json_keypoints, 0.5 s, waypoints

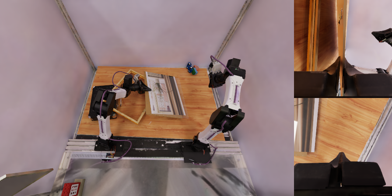R 364 -400 238, 53 20 -83, 33 -94 -1, 0. L 408 17 121, 31 -90 -30, 3 -30 95, 6. Camera -167 14 959, 51 2 -86, 1 -100 -2
{"right": {"points": [301.3, -423.5, 337.7, 361.1, -390.6, 238.5, 367.8, -409.4, 238.4]}, "left": {"points": [370.9, 125.2, 156.2, 408.5, 12.9, 132.9, 407.7, 20.6, 108.6]}}

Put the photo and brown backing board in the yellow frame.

{"right": {"points": [301.3, -423.5, 337.8, 361.1, -390.6, 238.6, 367.8, -409.4, 238.4]}, "left": {"points": [363.3, 175.2, 220.3, 386.1, 65.3, 176.8, 386.3, 74.3, 158.9]}}
